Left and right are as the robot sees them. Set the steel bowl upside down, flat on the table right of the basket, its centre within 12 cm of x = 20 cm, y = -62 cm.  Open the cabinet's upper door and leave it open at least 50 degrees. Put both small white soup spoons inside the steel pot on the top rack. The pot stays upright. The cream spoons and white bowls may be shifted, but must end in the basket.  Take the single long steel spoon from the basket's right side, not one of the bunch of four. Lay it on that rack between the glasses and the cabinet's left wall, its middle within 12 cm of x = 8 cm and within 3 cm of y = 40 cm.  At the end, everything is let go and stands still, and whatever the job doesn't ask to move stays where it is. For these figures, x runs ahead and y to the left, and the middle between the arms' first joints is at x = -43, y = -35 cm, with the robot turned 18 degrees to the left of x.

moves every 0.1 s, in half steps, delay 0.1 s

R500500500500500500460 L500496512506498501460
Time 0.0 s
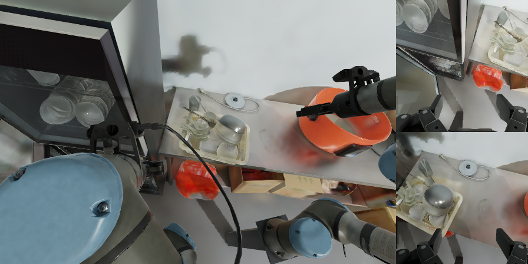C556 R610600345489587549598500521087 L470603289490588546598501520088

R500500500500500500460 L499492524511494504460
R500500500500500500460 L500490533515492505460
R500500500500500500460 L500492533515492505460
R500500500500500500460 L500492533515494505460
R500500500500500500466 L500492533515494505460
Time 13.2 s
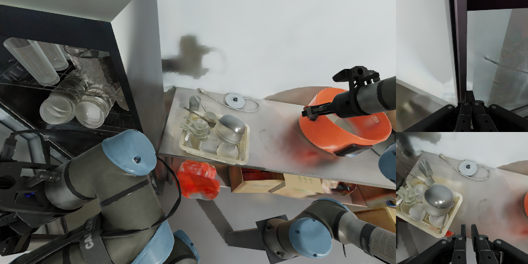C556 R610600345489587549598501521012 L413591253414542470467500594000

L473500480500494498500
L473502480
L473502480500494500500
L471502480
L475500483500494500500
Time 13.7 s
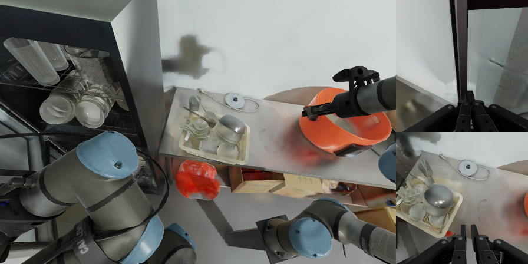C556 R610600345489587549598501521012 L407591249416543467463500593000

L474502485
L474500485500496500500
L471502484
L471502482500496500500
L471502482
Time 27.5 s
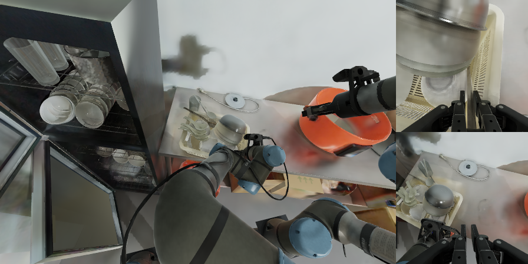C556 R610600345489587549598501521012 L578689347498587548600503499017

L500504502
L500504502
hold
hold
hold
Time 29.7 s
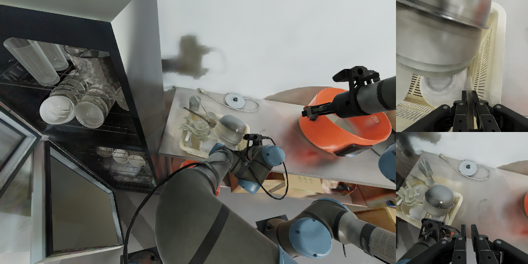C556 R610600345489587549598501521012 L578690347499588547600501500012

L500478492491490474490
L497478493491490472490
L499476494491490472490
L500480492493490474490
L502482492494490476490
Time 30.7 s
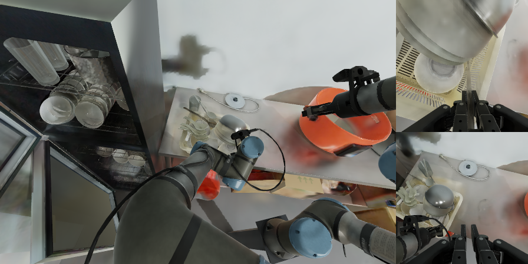C556 R610600345489587549598501521012 L579683342527588538592464518012

L502486492494490478490
L501484494494490478490
L499480496492490478490
L498478498490490480490
L498476498490490480490
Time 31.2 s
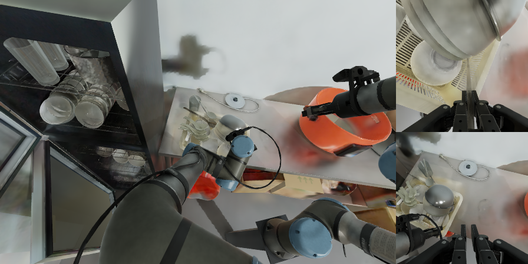C556 R610600345489587549598501521012 L579680341537586536584452527012

L498478500490490480490
L496478497488488479490
L498478500487488481490
L498478498487488481490
L495476503485490481490
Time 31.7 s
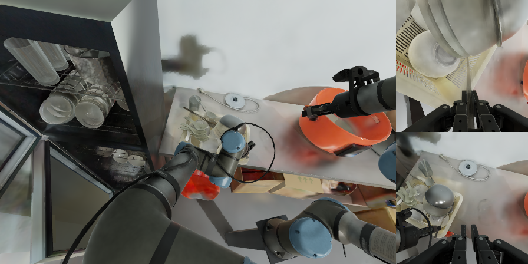C556 R610600345489587549598501521012 L578675340548582531572443540011

L493470507482492478490
L494472509483494482490
L496470509485496485490
L496468509484496487490
L496472509488498489490
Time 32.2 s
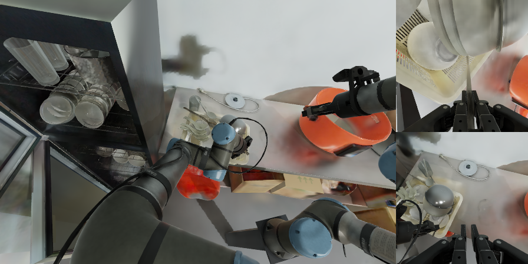C556 R610600345489587549598501521012 L577670341557578523561440551012

L497472506487500491490
L497470504487502493490
L497474504489502496490
L500476498493500496490
L502474492493498495490
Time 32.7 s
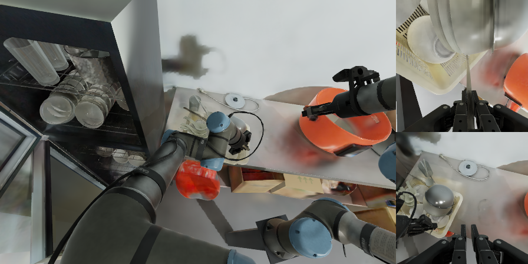C556 R610600345489587549598501521012 L577665342562577515558443558012

L502474492493496495490
L500476488495496495490
L501476484497494495490
L502476482499494496490
L502480480500494498490
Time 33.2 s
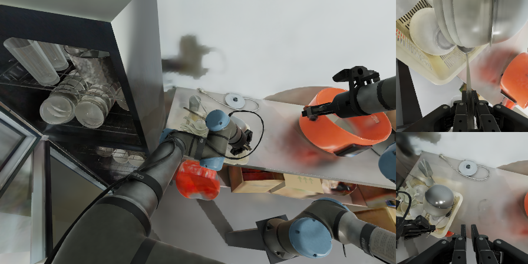C556 R610600345489587549598501521012 L577660339564576514554443562012

L502482478502494498490
L503478472500494498490
L504484480500494498490
L504484478503500505490
L504484478508506510490
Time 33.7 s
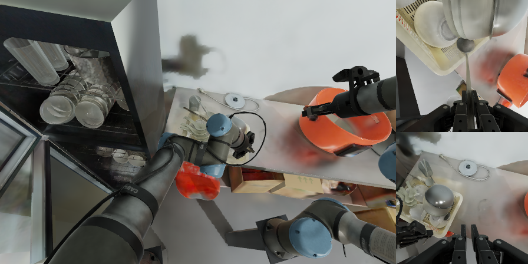C556 R610600345489587549598501521012 L577656334564575516551443565011

L505480473512510513490
L505484485509506508490
L503484484507506507490
L502482482504506509490
L501474476506510511490
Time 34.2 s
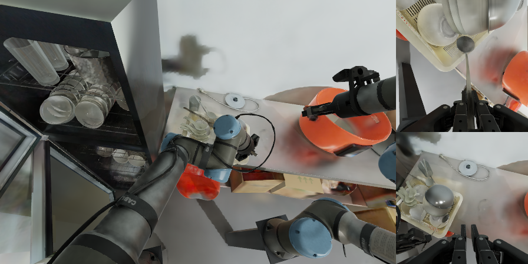C556 R610600345489587549598501521012 L578653329558579518558444559011

L502476480506508509490
L500476482507508507490
L500474480507508507490
L498472477504508509490
L500476482505506507490
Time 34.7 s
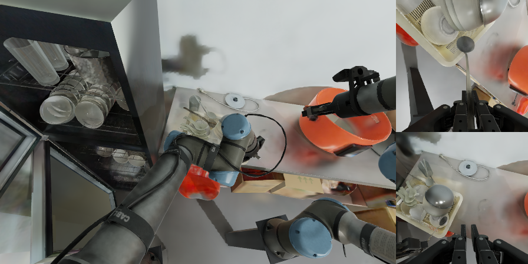C556 R610600345489587549598501521012 L577649324553583517566447553011

L500484492
L502492498
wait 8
L491498502498496502490
L466490508495484503490
L427480516491468504490
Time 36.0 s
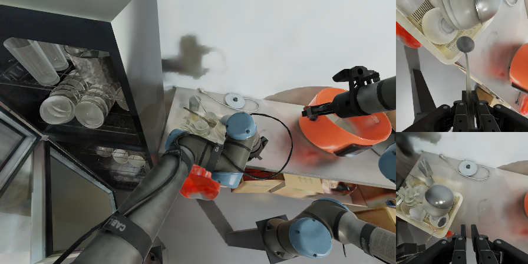C556 R610600345489587549598501521012 L577646323551584518567448552011

L390468521487450506490
L358462519482434509490
L335458510480420508490
L317456497480412508490
L308458481480406506490
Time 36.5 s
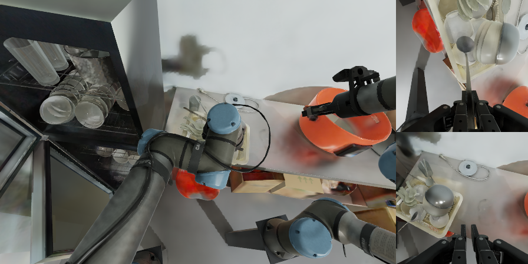C556 R610600345489587549598501521012 L549638326536589528538459583011

L307460464482404507490
L316464450485402505490
L329470436487406506490
L349474430489412504490
L370482428491422504490
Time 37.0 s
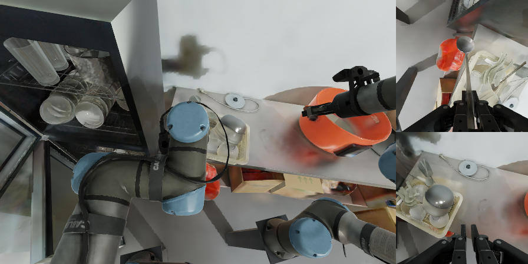C556 R610600345489587549598501521012 L508629317508594533472471591011

L397486435495434503490
L423492446497450504490
L454496464498468502490
L479500482498486500490
L495502493
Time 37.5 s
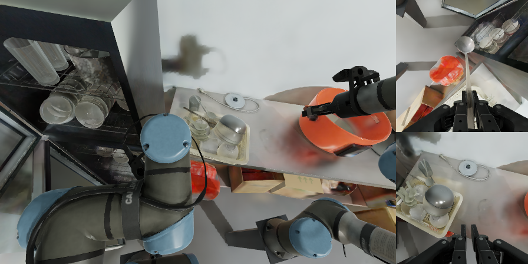C556 R610600345489587549598501521012 L489626305493595530437472573011

hold
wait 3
L496500501500496500490
L486492509503488496490
L472482519508474491490
L457468530515460487490
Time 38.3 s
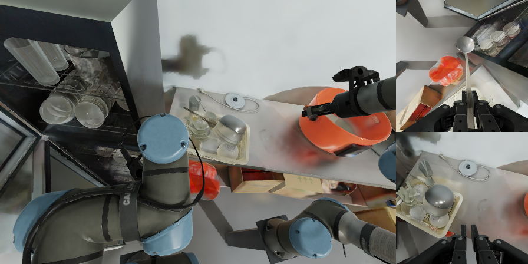C556 R610600345489587549598501521012 L488626305493595530433473569011

L442458537518448483490
L424448542522438480490
L408438543525428476490
L394430540530420473490
L382422538532416470490
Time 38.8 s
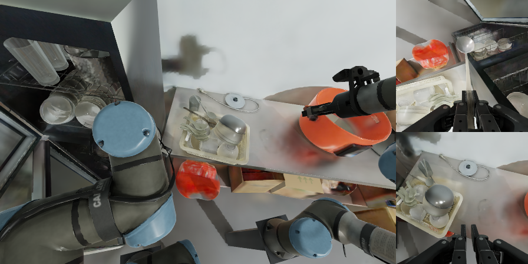C556 R610600345489587549598501521012 L472616314491591541407478528011

L370414529536412470490
L362408520541410469490
L354402506545408470490
L352400493547410470490
L353396481549412471490
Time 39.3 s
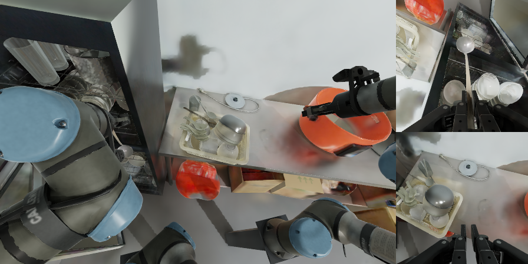C556 R610600345489587549598501521012 L442596319477579556410504457011

L358396468550416473490
L364396457552420475490
L376398447549426479490
L387402441549432481490
L400408438546440485490
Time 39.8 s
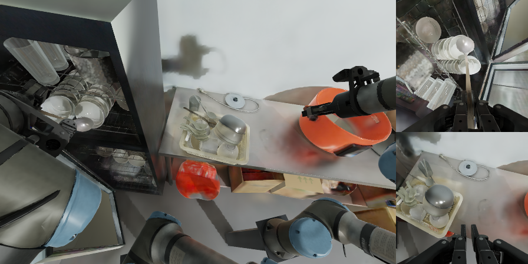C556 R610600345489587549598501521012 L411574310453563562455543422011

L412416438543446488490
L428426441538454491490
L443436448534460494490
L456448457527470497490
L468460467521478498490
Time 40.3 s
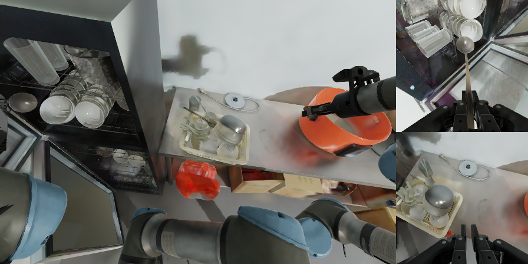C556 R610600345489587549598501521012 L394558298436550558488568428011

L482476478513486498490
L494486491506494499490
L500494498
L500496500
hold
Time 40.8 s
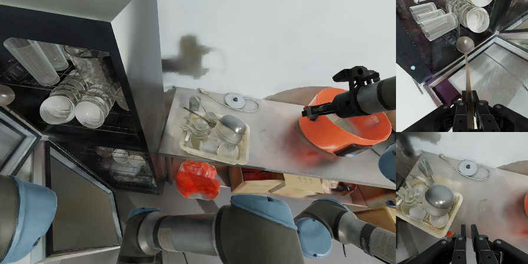C556 R610600345489587549598501521012 L390553294430545556496575434011

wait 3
L495498505
L476500520507500495490
L451506543514500489490
L427514571524502480490
L415526602529502477490
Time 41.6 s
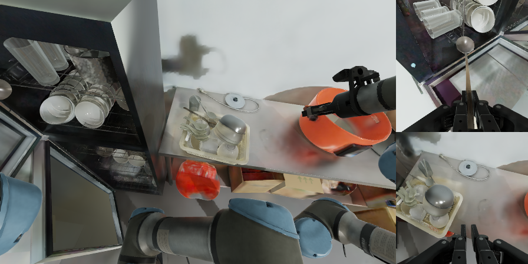C556 R610600345489587549598501521012 L385554298432545558499579438011

L409540629532504472490
L417558653532504470490
L430572670533504466490
L451586678531502465490
L470590673529502467490
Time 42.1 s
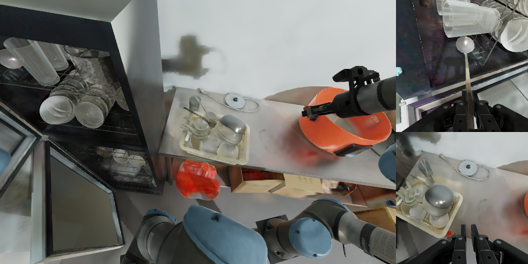C556 R610600345489587549598501521012 L367565330444543571517590459011

L490586653524504472490
L501572620518504479490
L505548576511502486490
L503522535504500493490
L502504511
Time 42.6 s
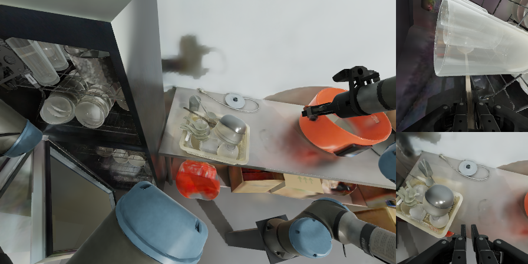C556 R610600345489587549598501521012 L365580357453541578532590472011

hold
hold
hold
L500502502500500500515
L500502500500500500515
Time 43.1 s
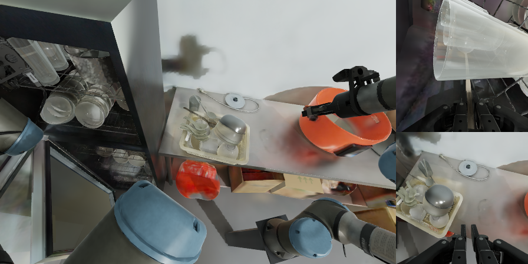C556 R610600345489587549598501521012 L365581358453542578533590472011

L500500500500500500515
L500500500500500500507
hold
hold
hold
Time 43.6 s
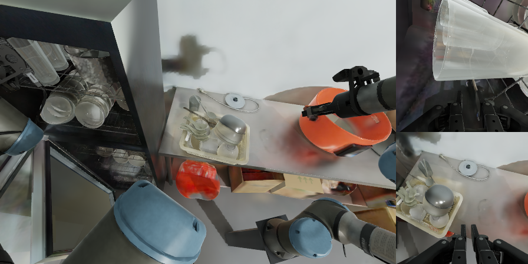C556 R610600345489587549598501521012 L365581358453542578533590472026

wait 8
L513494484498500502500
L546480442493500507500
L591472389484500511500
L625476353477500514500
L638492348473502515500
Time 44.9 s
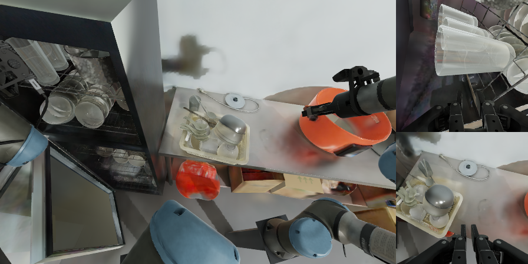C556 R610600345489587549598501521012 L375578346451544575529589466026

L626510368477502514500
L589516411484502509500
L543512459493500503500
L510506490
hold
